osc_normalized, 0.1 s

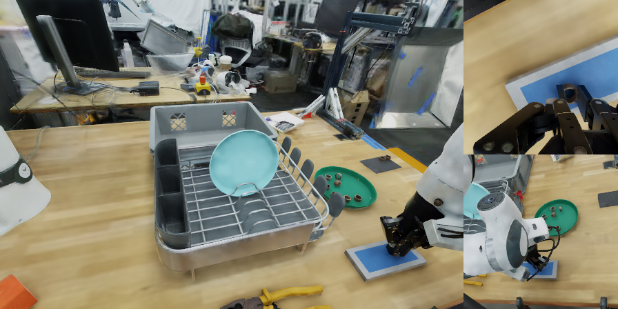R 322 91 32, 1 0 -100, 36 93 1, 18. Camera 125 539 480, 79 -20 -58, -21 -98 5

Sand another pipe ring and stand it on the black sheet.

[-0.002, 0.052, 0.000, 0.000, 0.000, 0.000, 1.00]
